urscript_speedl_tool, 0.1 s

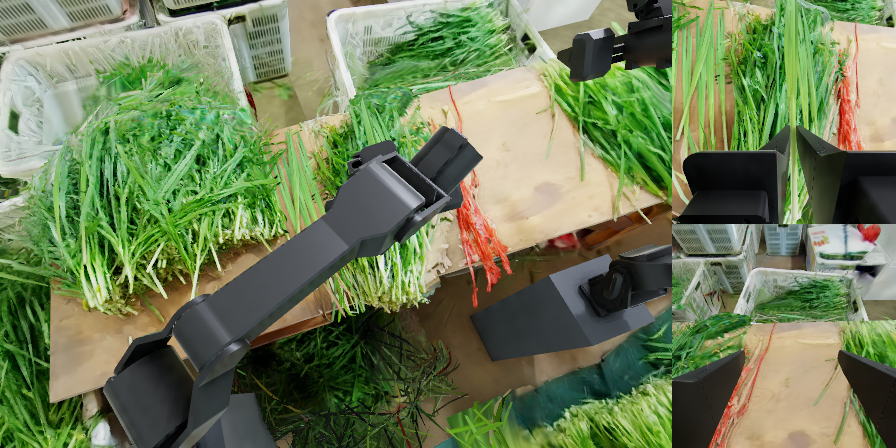R 406 380 488, -24 65 72, 95 0 31, 86. L 89 490 273, 11 83 55, 95 -25 19, 4. Camera 656, 0 91 43, 100 0 0

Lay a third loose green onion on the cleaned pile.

speedl(in_tool([0.000, 0.000, 0.000, 0.00, 0.00, 0.00]), a=5) # right
rq_move(0) # right
speedl(in_tool([-0.100, 0.033, 0.094, -0.08, 0.00, -0.08]), a=5) # left
rq_move(250) # left
